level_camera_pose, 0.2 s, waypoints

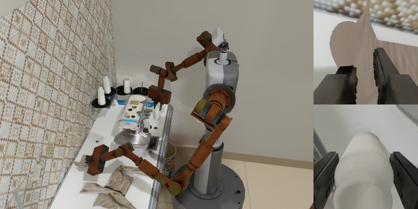R 6 1231 1757, -12 99 -5, -86 -8 50, 36. L -400 1252 1230, -74 61 30, 14 -30 94, 8. Camera 1330, 0 56 83, 100 0 0
R502808689488599495414492550036 L400813557426561530514470594008

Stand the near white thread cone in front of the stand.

R502808689488599496414492550051 L400820553427561531513467594000
